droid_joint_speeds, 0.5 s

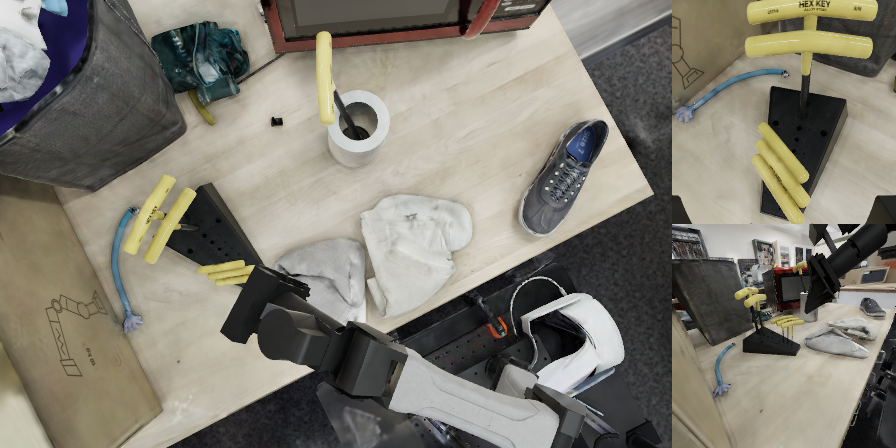R joints 41 102 98 -33 3 5, 375 318 151, 65 48 -59, 57 -82 -4, 40. Camera 388 178 896, 4 -2 -100, -46 -89 0

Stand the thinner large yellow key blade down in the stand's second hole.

[0.04, -0.02, 0.02, -0.16, 0.06, 0.04, 0.45]
